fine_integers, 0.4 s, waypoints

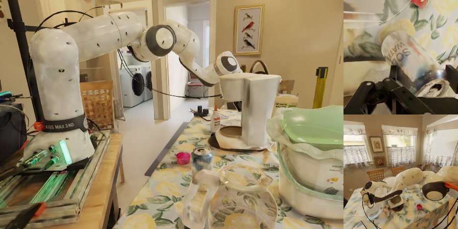R 792 247 108, 33 -43 -84, 89 -15 43, 71. Camera 260 -633 383, 12 96 -27, 99 -14 -4
79190,24736,10847,20314,15764,33,7077

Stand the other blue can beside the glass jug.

77491,26880,16143,20409,15697,-204,7063
